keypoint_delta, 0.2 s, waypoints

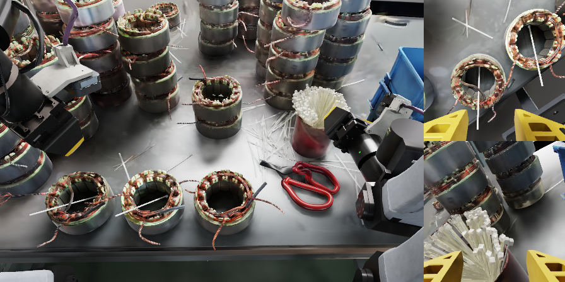R 266 416 442, -4 11 99, 88 47 -2, 47. L -235 325 306, 16 97 19, 79 -1 -61, 34. Camera 539, -2 74 67, 100 2 0

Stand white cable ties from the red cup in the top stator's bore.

R499499514497493500505498500 L500500500504500497496500503
